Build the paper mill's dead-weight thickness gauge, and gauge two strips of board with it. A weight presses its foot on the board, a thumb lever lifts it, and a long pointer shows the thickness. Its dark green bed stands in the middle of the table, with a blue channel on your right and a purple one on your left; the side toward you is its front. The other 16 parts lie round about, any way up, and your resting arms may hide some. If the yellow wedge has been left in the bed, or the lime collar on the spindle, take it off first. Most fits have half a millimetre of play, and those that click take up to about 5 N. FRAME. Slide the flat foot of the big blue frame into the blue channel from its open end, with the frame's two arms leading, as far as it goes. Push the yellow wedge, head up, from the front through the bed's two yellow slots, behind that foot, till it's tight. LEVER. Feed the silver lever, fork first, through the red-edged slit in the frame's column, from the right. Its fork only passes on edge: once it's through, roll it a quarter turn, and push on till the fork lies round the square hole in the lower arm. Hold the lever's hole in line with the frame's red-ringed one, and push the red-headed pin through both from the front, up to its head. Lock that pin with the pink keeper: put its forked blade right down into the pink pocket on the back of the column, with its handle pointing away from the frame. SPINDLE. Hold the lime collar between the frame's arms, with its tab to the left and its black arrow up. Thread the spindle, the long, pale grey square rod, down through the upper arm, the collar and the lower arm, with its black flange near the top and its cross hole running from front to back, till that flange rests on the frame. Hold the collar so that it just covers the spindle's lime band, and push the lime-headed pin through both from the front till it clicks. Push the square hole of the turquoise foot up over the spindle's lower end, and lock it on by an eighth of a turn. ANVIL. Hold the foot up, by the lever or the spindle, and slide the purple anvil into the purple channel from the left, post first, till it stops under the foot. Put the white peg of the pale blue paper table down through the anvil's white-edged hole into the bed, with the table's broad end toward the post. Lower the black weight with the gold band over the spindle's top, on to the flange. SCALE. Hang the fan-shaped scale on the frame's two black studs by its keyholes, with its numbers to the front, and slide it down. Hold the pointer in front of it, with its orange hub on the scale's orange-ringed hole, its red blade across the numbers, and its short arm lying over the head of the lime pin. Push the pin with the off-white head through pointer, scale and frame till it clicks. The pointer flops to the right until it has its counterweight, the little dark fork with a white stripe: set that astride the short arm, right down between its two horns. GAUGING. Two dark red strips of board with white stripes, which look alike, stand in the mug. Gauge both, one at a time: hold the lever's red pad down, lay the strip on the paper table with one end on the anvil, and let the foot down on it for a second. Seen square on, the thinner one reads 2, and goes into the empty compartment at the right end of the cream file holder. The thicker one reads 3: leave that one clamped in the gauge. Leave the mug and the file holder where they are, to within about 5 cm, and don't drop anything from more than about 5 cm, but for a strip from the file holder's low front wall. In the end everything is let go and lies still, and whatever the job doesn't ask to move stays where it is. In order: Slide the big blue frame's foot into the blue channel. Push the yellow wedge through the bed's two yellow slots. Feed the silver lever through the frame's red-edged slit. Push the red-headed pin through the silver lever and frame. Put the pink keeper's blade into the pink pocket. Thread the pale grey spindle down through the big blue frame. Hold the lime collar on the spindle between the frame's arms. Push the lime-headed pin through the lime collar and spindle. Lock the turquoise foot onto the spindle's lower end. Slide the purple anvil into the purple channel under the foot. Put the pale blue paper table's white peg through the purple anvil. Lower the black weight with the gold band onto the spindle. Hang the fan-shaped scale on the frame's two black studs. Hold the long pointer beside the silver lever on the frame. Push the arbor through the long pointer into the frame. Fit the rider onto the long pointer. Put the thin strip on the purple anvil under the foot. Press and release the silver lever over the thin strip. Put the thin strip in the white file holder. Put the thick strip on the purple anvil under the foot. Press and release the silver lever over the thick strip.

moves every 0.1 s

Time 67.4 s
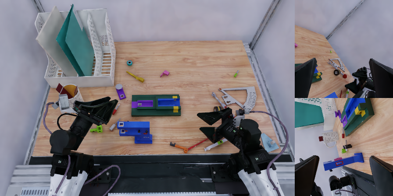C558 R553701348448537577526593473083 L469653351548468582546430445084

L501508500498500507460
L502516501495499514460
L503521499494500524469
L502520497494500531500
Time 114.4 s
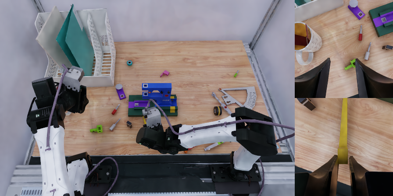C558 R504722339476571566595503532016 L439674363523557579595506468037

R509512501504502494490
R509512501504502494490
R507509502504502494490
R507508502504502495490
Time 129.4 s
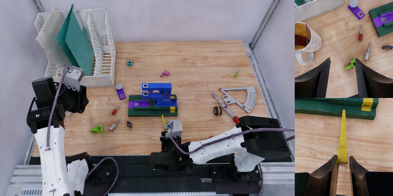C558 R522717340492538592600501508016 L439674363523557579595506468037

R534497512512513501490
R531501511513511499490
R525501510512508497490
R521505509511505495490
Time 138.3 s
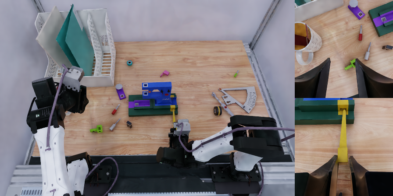C558 R532724349502528596600499499016 L439674363523557579595506468037

R499501504
R498501505
R498501505
R498500504
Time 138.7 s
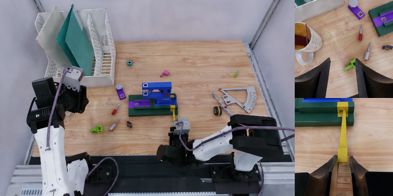C558 R532724350502528596600498498016 L439674363523557579595506468037

R498501504
R498500503
R498500504
R499501503
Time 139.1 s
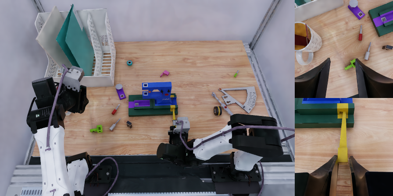C558 R532724351502528596600498498016 L439674363523557579595506468037

R499501503
R499501502
R499501501
hold
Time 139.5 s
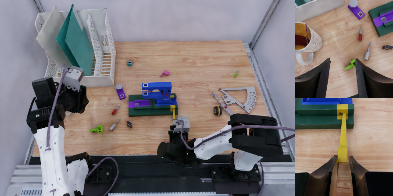C558 R532724352502528596600498499016 L439674363523557579595506468037

hold
hold
R497500503
R496499505499499501490
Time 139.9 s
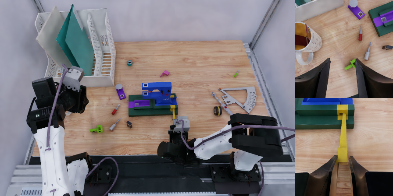C558 R532724352502528596600499499016 L439674363523557579595506468037

R496499507
R497499507
R497500507
R498500508500498501490
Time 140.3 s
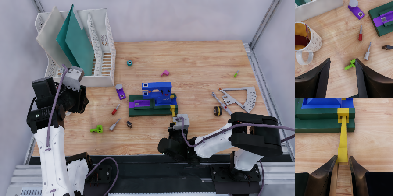C558 R532724355502528596600499499016 L439674363523557579595506468037

R498499509
R498499509
R496499509
R496499509
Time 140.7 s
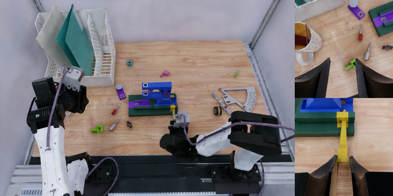C558 R532724357501529596600499500016 L439674363523557579595506468037

R496499510
R496499512
R496499513
R495499513
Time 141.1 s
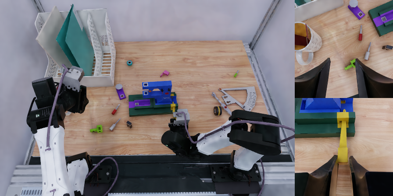C558 R533724360500529596600498500016 L439674363523557579595506468037

R495499513
R494500513
R494500513
R494499512
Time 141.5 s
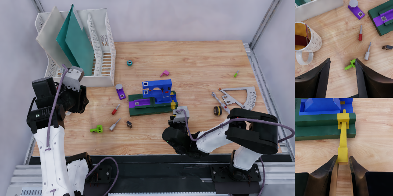C558 R532724363500529596600498500016 L439674363523557579595506468037

R496500512501501502490
R497500511
R496500509
R496500507
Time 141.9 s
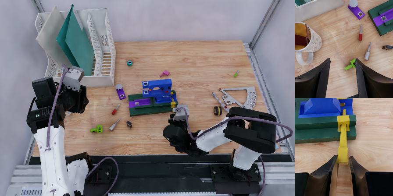C558 R532724365500529596600498500016 L439674363523557579595506468037

R496500505
R496500505
R496500504
R496500504
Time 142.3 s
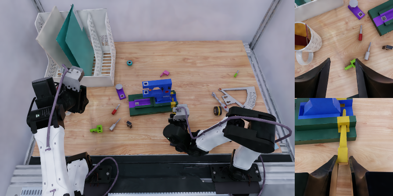C558 R532724365500529596600499500016 L439674363523557579595506468037

R496500503
R496500502
R497499501
R498499500
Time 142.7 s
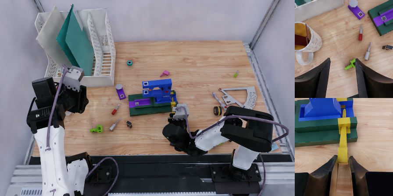C558 R532724366501528596600500499016 L439674363523557579595506468037

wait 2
R499499500500499500490
R499498501500498500490
R499498501500497500490
R499498501500496501490
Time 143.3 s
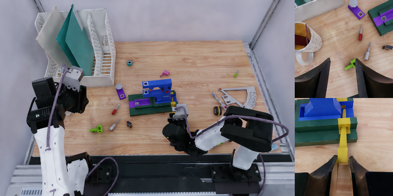C558 R532724366501528596600498500016 L439674363523557579595506468037

R500498501500495502490
R501498500500495502490
R501499498500494503490
R502499497500494503490
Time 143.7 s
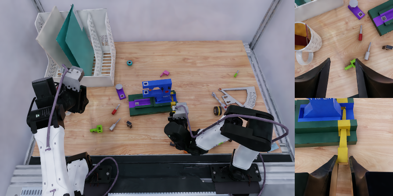C558 R532724367499528596600497502016 L439674363523557579595506468037

R503499497500494503490
R503499497500494502490
R502499499500495502490
R501499502499496502490
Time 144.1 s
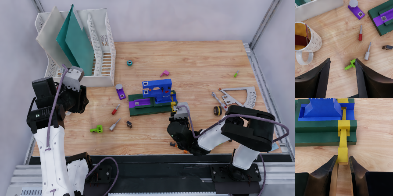C558 R533724368496528596600497505016 L439674363523557579595506468037

R501499504499496502490
R500499505499497502490
R500500504500497502490
R501500504
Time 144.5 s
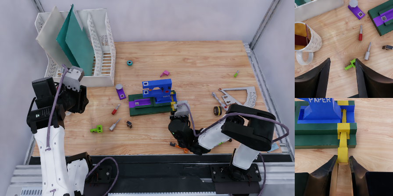C558 R533724369495529596600498506016 L439674363523557579595506468037

R501500506500499502490
R501500505
R500500503
R500500502
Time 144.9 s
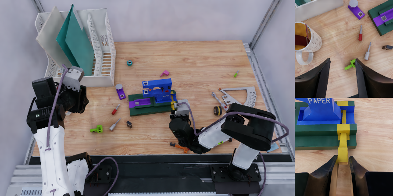C558 R533724370494529595600498507016 L439674363523557579595506468037

hold
hold
hold
hold
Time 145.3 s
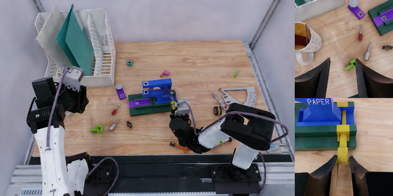C558 R533724371494529595600499507016 L439674363523557579595506468037

hold
hold
hold
R499500503500498501490
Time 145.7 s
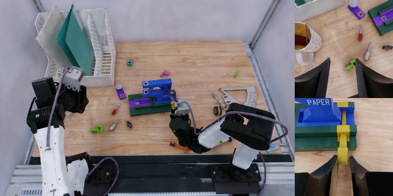C558 R533724371494529595600499507016 L439674363523557579595506468037

R498500507
R498500507
R498500507
R498500507500498499490
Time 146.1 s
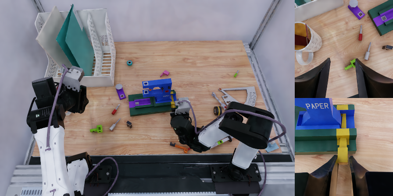C558 R533724373493529595600500508016 L439674363523557579595506468037

R498501507
R498501508
R499502509
R500502508
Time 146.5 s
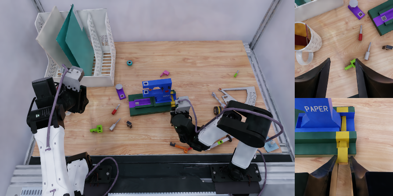C558 R533724375492528596600500509016 L439674363523557579595506468037

R499501506
R499501505
R499501504
R499501504
R499502504
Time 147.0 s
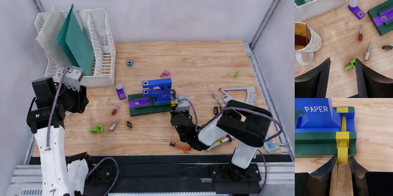C558 R533724375491528595600500509016 L439674363523557579595506468037

R499501503
R499501503
R499501502
R499501502
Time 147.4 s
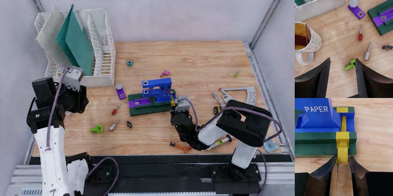C558 R533724376491528595600499510016 L439674363523557579595506468037

R500501502
R500501502
hold
hold
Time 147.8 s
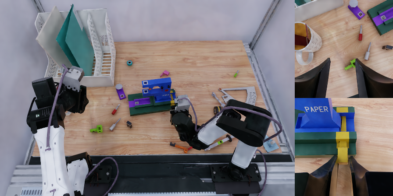C558 R533724376491529595600499510016 L439674363523557579595506468037

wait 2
R500501500
R499500500500499500490
hold
R500500500
R501501499500500500514
R502502499499501499510
R505501490499501499509
R506499480499501498500
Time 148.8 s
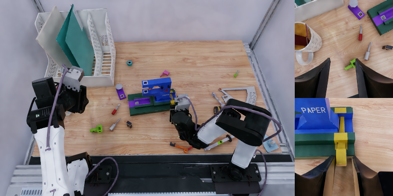C558 R534725377492529595600498509025 L439674363523557579595506468037

R507496470
R508491462
R511492466500501499500
R513496472499501498500
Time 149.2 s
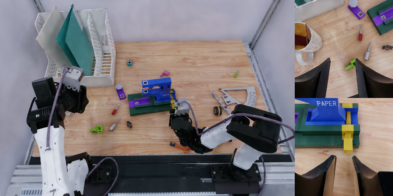C558 R532721369489529595599500511025 L439674363523557579595506468037

R518504481498502494500
R520508485497502491500
R525510486495501487500
R528510486494501484500
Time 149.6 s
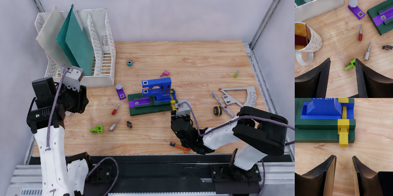C558 R535721367491532594599495511025 L439674363523557579595506468037

R534508487491501481500
R538508487489501478500
R540507488487500476500
R538504488485499476500
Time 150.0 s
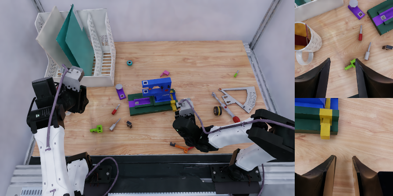C558 R543722366499540591597480510025 L439674363523557579595506468037

R538503488483498476500
R539503486480497475500
R542504485477496475518
R544504483474495475518
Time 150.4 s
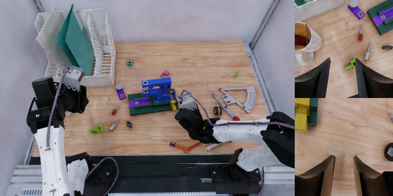C558 R553720366509554584592464514036 L439674363523557579595506468037

R546503482472495477514
R547501481470494479500
R546500481469493482500
R545499481468493485500
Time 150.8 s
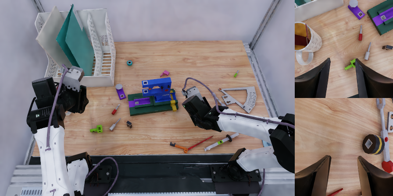C558 R566718366520570569585453523043 L439674363523557579595506468037

R542499481468492488500
R540499481467492491500
R539500480467491495500
R539502479466492497500
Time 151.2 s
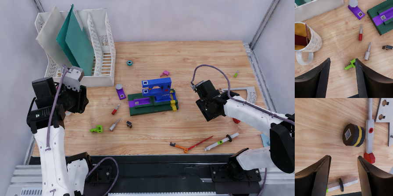C558 R580716366524584548583456535043 L439674363523557579595506468037

R538501479466492501500
R535500479467492504500
R533498480469492508500
R532498480471493511500
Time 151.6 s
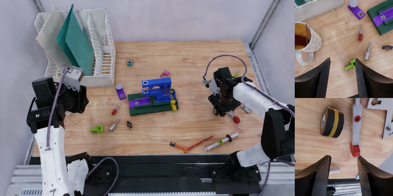C558 R593715366522595525584469544043 L439674363523557579595506468037

R528497481474494512500
R524498483478496512500
R517498484482496511500
R511498486486497510500
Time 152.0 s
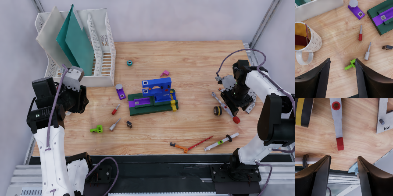C558 R604714366513599508588484545043 L439674363523557579595506468037

R505501488490496507500
R501505490493497505500
R497510488493497504500
R495513486493497503500
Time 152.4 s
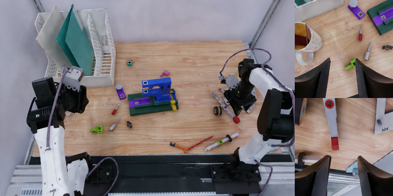C558 R607716367509599504588490546043 L439674363523557579595506468037

R494511486494497502500
R494508486495498502500
R494506486496498501500
R494506486495498501500
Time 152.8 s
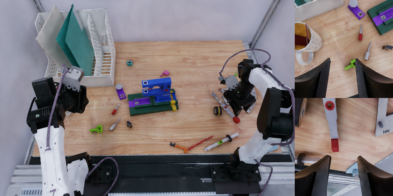C558 R607716367509600504588490547043 L439674363523557579595506468037

R493506485495498501500
R493506485495498501500
R494505486496498501500
R496502491497499501500
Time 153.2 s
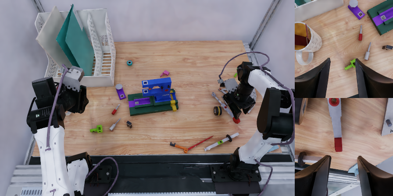C558 R606718364509600500588492547043 L439674363523557579595506468037

R497499496
R497497499
R498497500
R498497500
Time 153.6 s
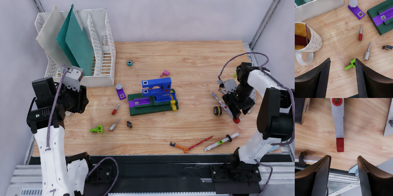C558 R606719364508600500588493548043 L439674363523557579595506468037

R499497500
R500497500
R500498500
R501498501
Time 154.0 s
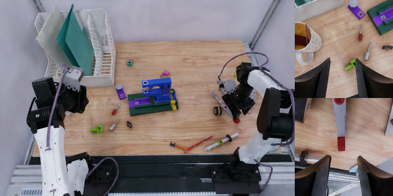C558 R606718363508600499588493548043 L439674363523557579595506468037

R501499501
R501499501
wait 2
R500504503502500500500
R499509505503500500500
R499515505503500500500
R499519503
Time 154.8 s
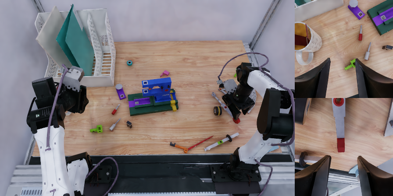C558 R606719364508600501588493548043 L439674363523557579595506468037

R499519502
R499518502
R499518502
R499519500
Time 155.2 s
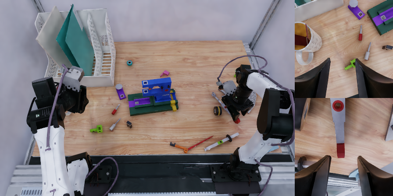C558 R606722364508600502588492548043 L439674363523557579595506468037

R499518499
R499518498
R499518497497500500500
R499516497
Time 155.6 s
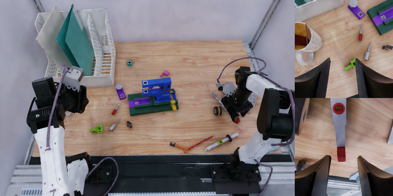C558 R606724363508600503588492548043 L439674363523557579595506468037

R499514497
R499513498
R499511498
R499511498
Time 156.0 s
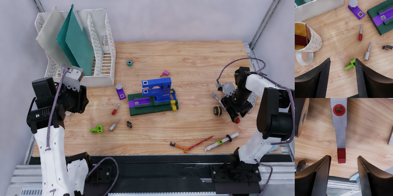C558 R605724363508600502587492548043 L439674363523557579595506468037

R499511498
R499510497
R500507498
R500503500
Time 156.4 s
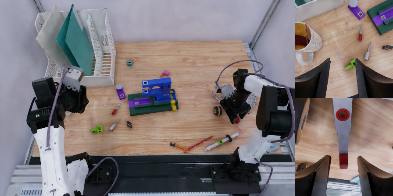C558 R605727363508600500587493548043 L439674363523557579595506468037

hold
hold
hold
hold
hold
